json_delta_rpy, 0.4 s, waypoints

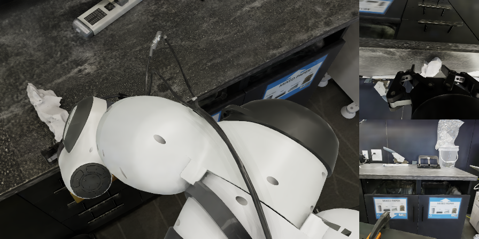R 541 478 30, 65 23 -73, -34 94 0, 88. Camera 104 291 865, 45 -11 -89, -23 -97 0

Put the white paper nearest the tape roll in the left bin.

{"arm": {"position": {"x": 12.1, "y": 8.3, "z": -7.1}, "rotation": {"roll": 0.3, "pitch": -1.3, "yaw": -0.5}, "grip": 0.50}}
